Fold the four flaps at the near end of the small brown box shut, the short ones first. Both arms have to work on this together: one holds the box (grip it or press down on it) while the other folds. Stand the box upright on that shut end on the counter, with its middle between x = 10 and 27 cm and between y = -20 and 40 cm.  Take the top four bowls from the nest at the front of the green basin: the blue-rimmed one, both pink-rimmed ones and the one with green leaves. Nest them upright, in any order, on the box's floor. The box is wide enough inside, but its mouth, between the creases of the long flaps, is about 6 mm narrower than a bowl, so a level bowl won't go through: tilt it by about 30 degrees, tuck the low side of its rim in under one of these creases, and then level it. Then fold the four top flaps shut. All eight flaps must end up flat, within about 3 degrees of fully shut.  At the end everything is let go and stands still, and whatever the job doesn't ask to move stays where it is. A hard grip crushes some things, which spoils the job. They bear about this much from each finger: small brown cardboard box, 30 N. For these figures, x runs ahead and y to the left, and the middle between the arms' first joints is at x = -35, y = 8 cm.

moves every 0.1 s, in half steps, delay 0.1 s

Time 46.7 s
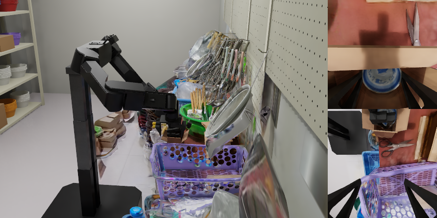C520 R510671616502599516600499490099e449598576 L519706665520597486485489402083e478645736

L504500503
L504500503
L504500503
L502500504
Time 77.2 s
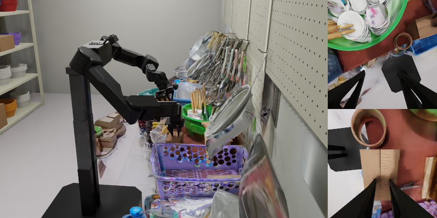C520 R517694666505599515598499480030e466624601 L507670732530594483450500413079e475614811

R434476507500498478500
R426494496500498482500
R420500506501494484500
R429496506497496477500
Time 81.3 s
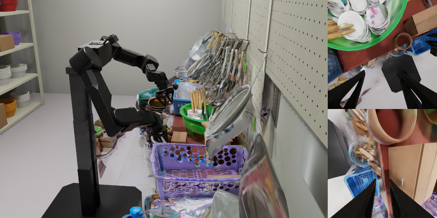C520 R502706667543590507589459481034e449638596 L507670732530594483450500413079e475614811

R494380471503498496529
R507372469503498494521
R504388444499498494534
R502406427500498496525
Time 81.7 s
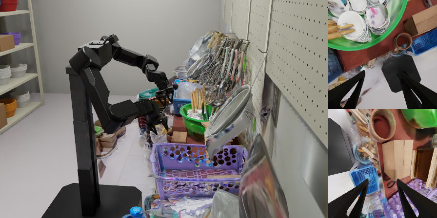C520 R499685662542590508590460481071e447630587 L507670732530594483450500413079e475614811

R502444443499502498512e469456458
R504476473
R496496505
R489502506
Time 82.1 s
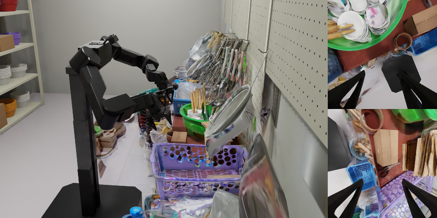C520 R501675652544590506588458480089e443622580 L507670732530594483450500413079e475614811

R490502507
R492500506
R493500504
R495502503
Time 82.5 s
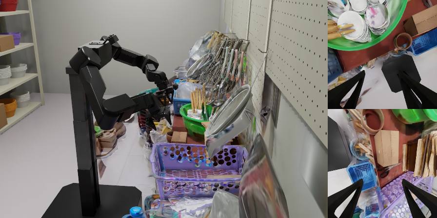C520 R501675653544590507589458480089e443622580 L507670732530594483450500413079e475614811

R494502501
R496502500
hold
hold
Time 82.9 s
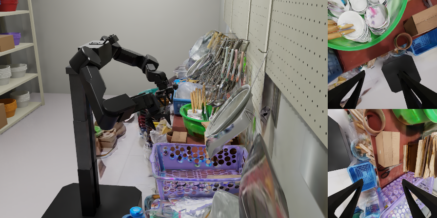C520 R500676653544590508589458481089e443622580 L507670732530594483450500413079e475614811

hold
hold
hold
hold
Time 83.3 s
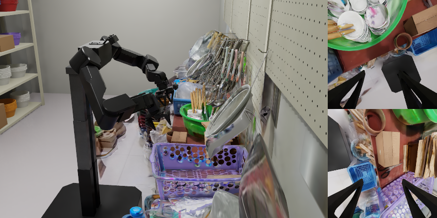C520 R500676654543590508589459481089e443622580 L507670732530594483450500413079e475614811

hold
hold
hold
hold
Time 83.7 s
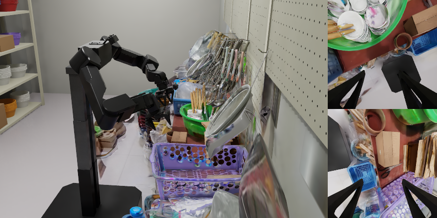C520 R500676654543590508589459481089e443622580 L507670732530594483450500413079e475614811

hold
hold
hold
hold
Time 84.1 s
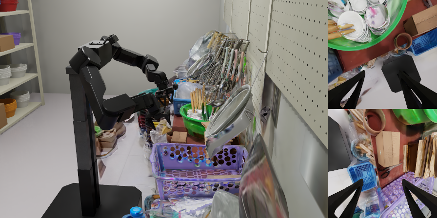C520 R500676654543590508589459481089e443622580 L507670732530594483450500413079e475614811

done
